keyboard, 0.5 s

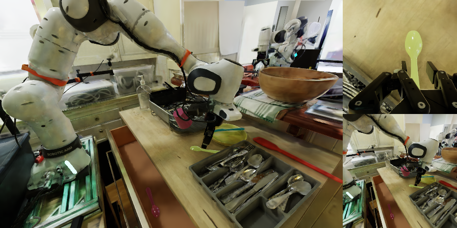R 126 391 492, -21 98 6, 34 2 94, 36. Camera 437, -3 44 90, 100 6 0

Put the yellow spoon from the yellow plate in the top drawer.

> d3 s1 i2 q2 j6 x1
